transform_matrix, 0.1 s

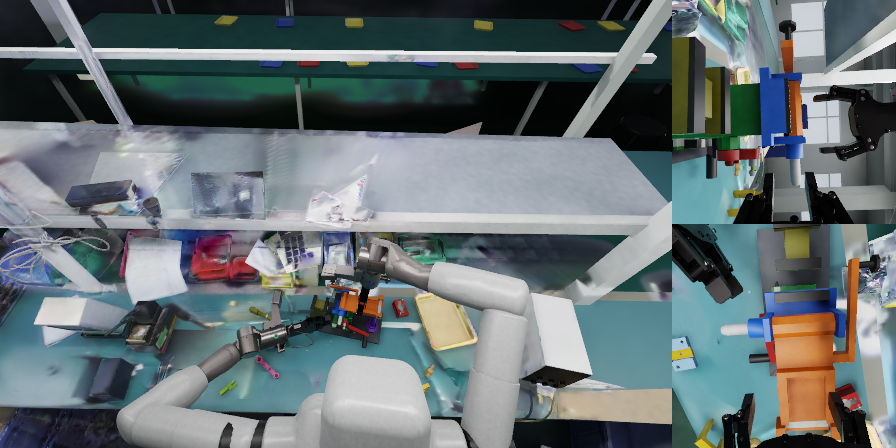R 407 -29 220, -4 5 -100, 97 -25 -5, 69. L 367 87 166, 32 -95 -3, -2 -4 100, 29. Camera -52 57 1192, 63 0 -77, 2 -100 1
right matrix: 0.248 0.968 -0.036 0.407 0.968 -0.246 0.048 -0.029 0.037 -0.047 -0.998 0.220; gripper: 0.069
left matrix: 0.946 -0.023 0.322 0.367 0.321 -0.041 -0.946 0.087 0.035 0.999 -0.031 0.166; gripper: 0.029

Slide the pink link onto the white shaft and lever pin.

right matrix: 0.424 0.903 -0.069 0.382 0.897 -0.408 0.172 -0.040 0.127 -0.134 -0.983 0.238; gripper: 0.063
left matrix: 0.940 -0.111 0.323 0.343 0.293 -0.224 -0.929 0.134 0.176 0.968 -0.178 0.136; gripper: 0.030
